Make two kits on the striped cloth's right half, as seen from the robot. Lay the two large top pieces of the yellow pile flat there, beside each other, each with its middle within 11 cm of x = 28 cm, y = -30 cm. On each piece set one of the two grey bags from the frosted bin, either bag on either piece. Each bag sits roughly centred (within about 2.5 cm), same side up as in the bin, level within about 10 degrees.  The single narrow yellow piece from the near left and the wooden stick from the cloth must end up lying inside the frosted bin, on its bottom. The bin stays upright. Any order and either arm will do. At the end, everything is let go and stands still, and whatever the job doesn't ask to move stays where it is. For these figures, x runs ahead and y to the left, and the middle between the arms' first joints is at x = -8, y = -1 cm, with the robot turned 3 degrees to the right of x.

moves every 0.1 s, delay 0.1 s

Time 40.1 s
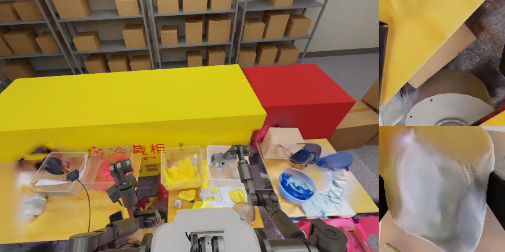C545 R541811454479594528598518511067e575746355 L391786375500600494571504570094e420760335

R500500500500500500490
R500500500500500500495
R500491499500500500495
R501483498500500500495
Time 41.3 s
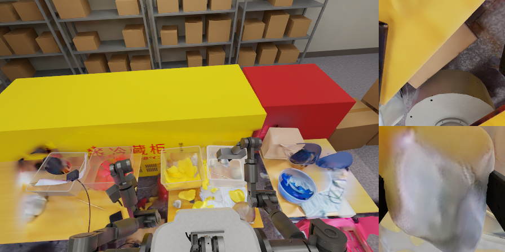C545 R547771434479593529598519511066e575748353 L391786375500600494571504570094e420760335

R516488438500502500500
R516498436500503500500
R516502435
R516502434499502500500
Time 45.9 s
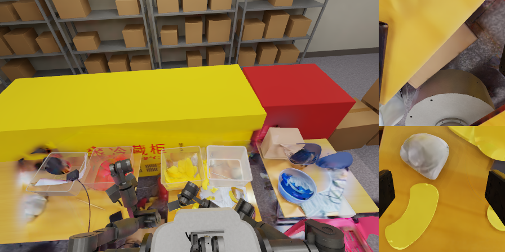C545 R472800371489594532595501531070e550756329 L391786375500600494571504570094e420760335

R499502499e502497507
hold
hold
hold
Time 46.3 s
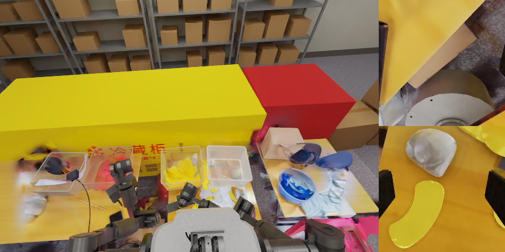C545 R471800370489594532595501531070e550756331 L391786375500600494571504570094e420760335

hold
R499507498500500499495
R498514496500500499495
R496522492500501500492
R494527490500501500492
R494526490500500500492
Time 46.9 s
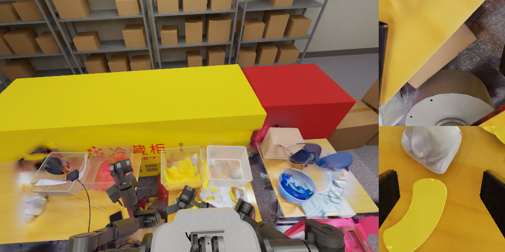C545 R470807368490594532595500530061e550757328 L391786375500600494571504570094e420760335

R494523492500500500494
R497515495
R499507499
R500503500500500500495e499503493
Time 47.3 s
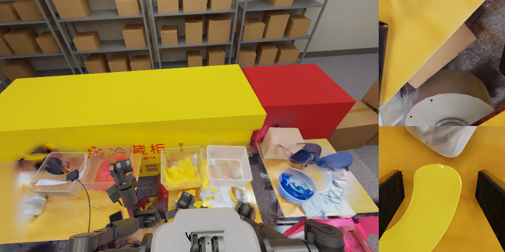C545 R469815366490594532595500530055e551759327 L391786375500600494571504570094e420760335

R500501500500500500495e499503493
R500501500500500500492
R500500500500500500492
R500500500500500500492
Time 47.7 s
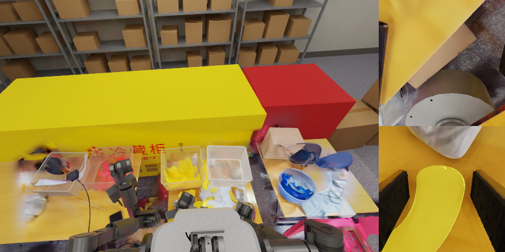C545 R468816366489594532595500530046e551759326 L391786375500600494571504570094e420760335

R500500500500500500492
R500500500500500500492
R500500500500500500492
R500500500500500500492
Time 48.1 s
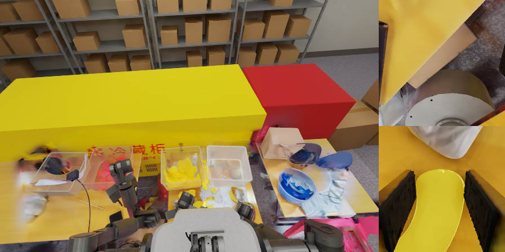C545 R468816366489594532595500530036e551759326 L391786375500600494571504570094e420760335

R500500500500500500495
R501491500500500500495
R502483500500500500506
R509466506500499500500
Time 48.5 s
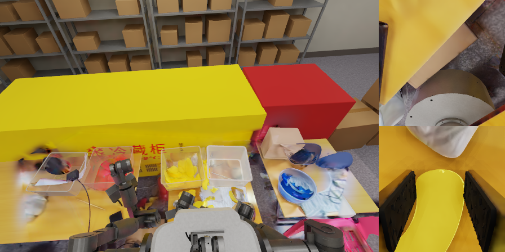C545 R469814366490594532595500530036e551759327 L391786375500600494571504570094e420760335

R516453511500497500500
R525449520500494501500
R532449527500491500500
R536452532500491500500
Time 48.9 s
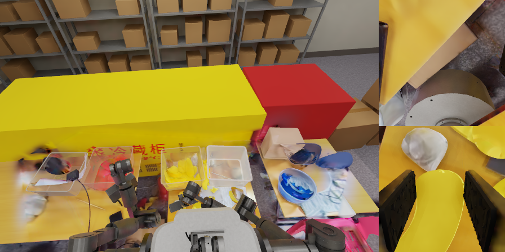C545 R476794371487594531593501538036e555755336 L391786375500600494571504570094e420760335

R536453532500491500500
R540461536500491500500
R543468540501491500500
R548481544500491500500
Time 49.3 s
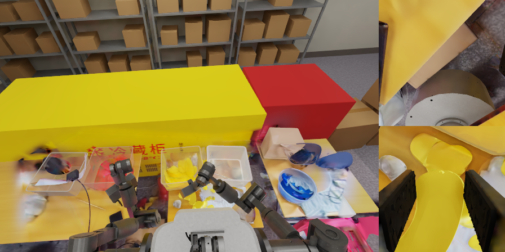C545 R491776386482594529586500551036e566748351 L391786375500600494571504570094e420760335

R549490546500491500500
R550496546500492500500e540499511
R550499546500492501500e536500506
R550501546500492501500
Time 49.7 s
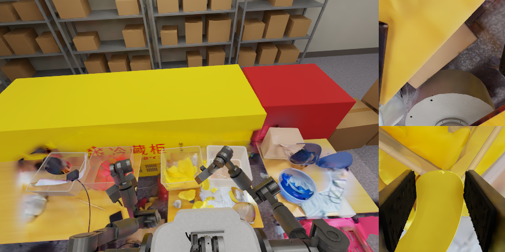C545 R511772405479594526577500563036e583745360 L391786375500600494571504570094e420760335

R549500546500491500500
R549503546500491500500
R549507546500492500500e525493505
R545523541500495500500e517502498
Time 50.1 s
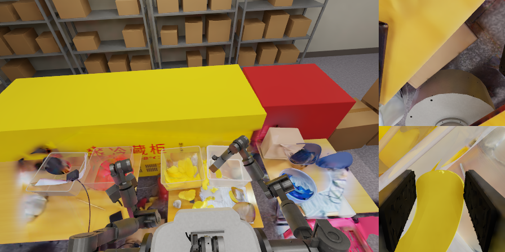C545 R531774425475594523567500574036e598742364 L391786375500600494571504570094e420760335

R540536536499498500500
R534548529
R529553526
R526556522e500512490
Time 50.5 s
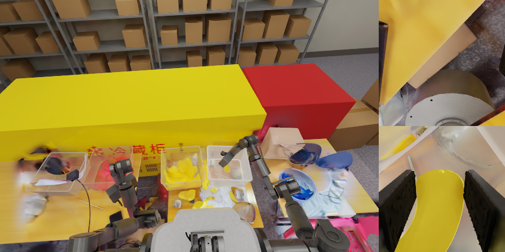C545 R546789441474594522565500576036e605743363 L391786375500600494571504570094e420760335

R524554521e496509492
R516543514
R509531508
R503519504
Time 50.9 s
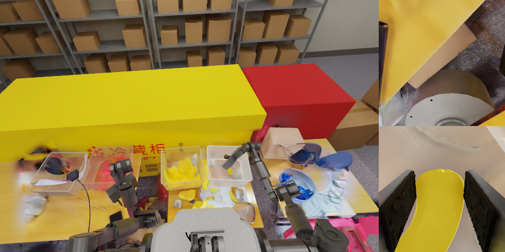C545 R555809449474594521565500576036e605746360 L391786375500600494571504570094e420760335

R501510501
R500504500
hold
hold
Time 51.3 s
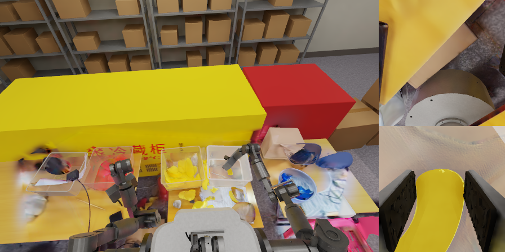C545 R555813450474594522565500576036e604746360 L391786375500600494571504570094e420760335

hold
R499500500500500500514
R499499500500500500514
R500492500500500500505
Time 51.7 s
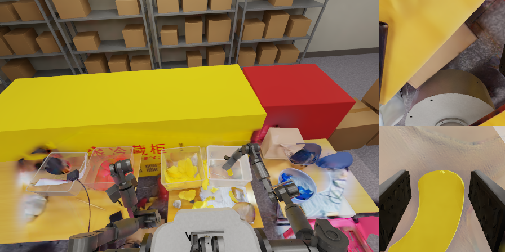C545 R555813450474594521565500576047e604746360 L391786375500600494571504570094e420760335

R501485500
R501469499
R501455498
R504445497e501490507
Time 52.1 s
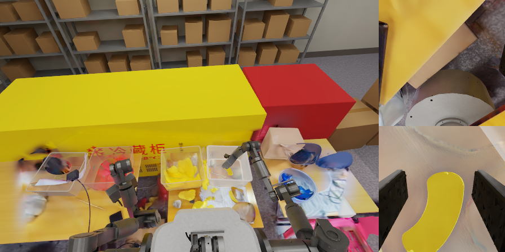C545 R554804449474594521565500576050e605744361 L391786375500600494571504570094e420760335

R506440495e500489508
R505444495
R504448495
R503464496
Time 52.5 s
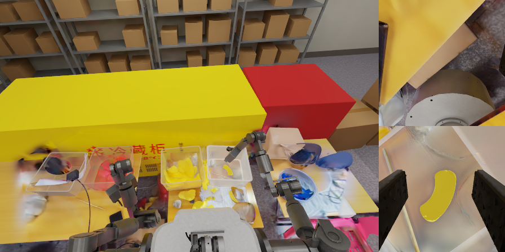C545 R556781446474594521564501576050e605739365 L391786375500600494571504570094e420760335

R502477499
R501489500e494499501
R500496500e493502499
hold
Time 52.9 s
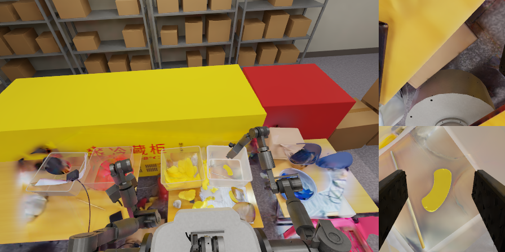C545 R558772446474594522565500576050e605736367 L391786375500600494571504570094e420760335

hold
hold
hold
hold
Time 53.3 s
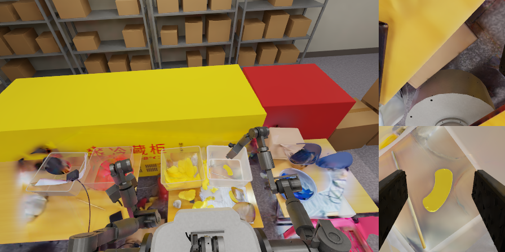C545 R557772446474594522565500576050e605736367 L391786375500600494571504570094e420760335

hold
hold
hold
hold
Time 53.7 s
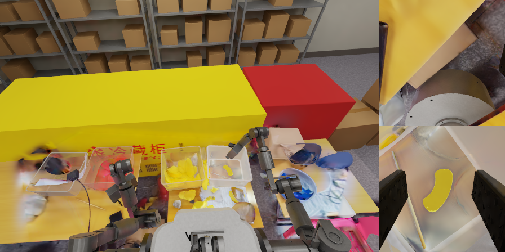C545 R557772446474594522565500576050e605736367 L391786375500600494571504570094e420760335

hold
hold
hold
hold
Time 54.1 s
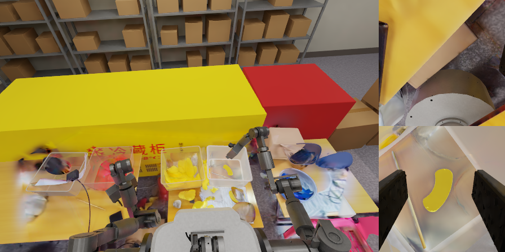C545 R557772446474594522565500576050e605736367 L391786375500600494571504570094e420760335

done
